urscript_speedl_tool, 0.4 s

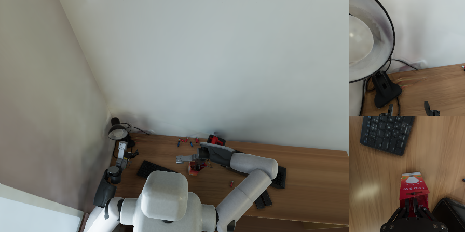R 173 1250 408, -4 100 3, 5 -3 100, 9. L -258 1235 514, 17 58 80, 98 0 -21, 70. Camera 1362, 2 84 54, 100 -3 0

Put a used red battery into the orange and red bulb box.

speedl(in_tool([0.000, 0.001, 0.034, -0.01, -0.02, 0.00]), a=5) # right
rq_move(180) # right
speedl(in_tool([0.000, 0.000, 0.000, 0.00, 0.00, 0.00]), a=5) # left
rq_move(0) # left
